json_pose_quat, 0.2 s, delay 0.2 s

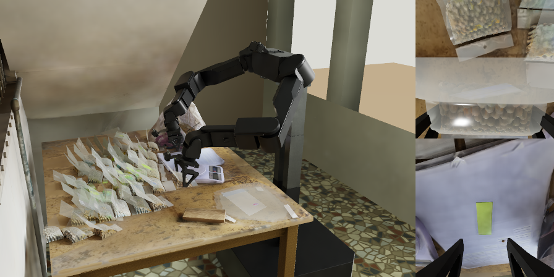R 445 -134 83, -19 4 -98, -19 -98 0, 48. L 531 250 86, 30 0 -95, 1 -100 0, 90. Camera 940 1689 808, -32 -88 -34, -94 34 0
{"right": {"position": [0.445, -0.134, 0.083], "rotation": [0.009, -0.990, 0.096, 0.099], "gripper": 0.048}, "left": {"position": [0.531, 0.250, 0.086], "rotation": [0.001, 0.988, 0.007, 0.153], "gripper": 0.090}}

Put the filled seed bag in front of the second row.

{"right": {"position": [0.444, -0.134, 0.083], "gripper": 0.050}, "left": {"position": [0.538, 0.273, 0.046], "rotation": [-0.003, 0.988, 0.031, 0.148], "gripper": 0.083}}
